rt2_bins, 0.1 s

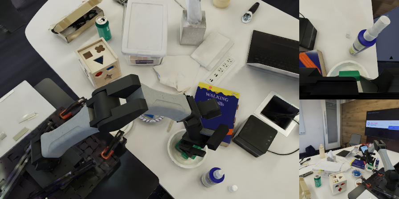R 362 -328 84, -13 -60 -79, -99 -1 17, 60. Camera 86 -343 932, 34 29 -89, 65 -76 0

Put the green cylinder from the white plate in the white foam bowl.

0 128 127 124 128 127 128 83
